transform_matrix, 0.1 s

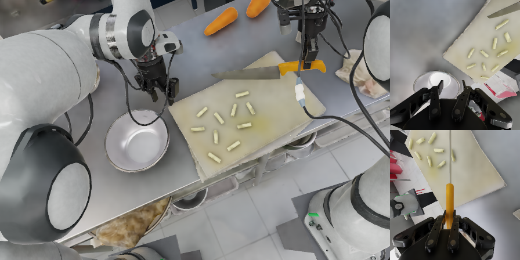R 435 -382 160, -36 6 -93, 87 -33 -35, 21. L 458 86 176, -28 7 -96, -60 -79 12, 56. Camera 1 2 886, 42 2 -91, -27 -95 -14
right matrix: 0.330 0.874 -0.357 0.435 0.941 -0.333 0.057 -0.382 -0.069 -0.354 -0.933 0.160; gripper: 0.021
left matrix: 0.747 -0.603 -0.280 0.458 -0.611 -0.789 0.068 0.086 -0.262 0.120 -0.958 0.176; gripper: 0.056

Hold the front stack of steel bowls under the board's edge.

right matrix: 0.340 0.820 -0.460 0.442 0.939 -0.327 0.111 -0.407 -0.060 -0.470 -0.881 0.153; gripper: 0.000
left matrix: 0.839 -0.516 -0.172 0.440 -0.503 -0.856 0.116 0.092 -0.208 -0.011 -0.978 0.175
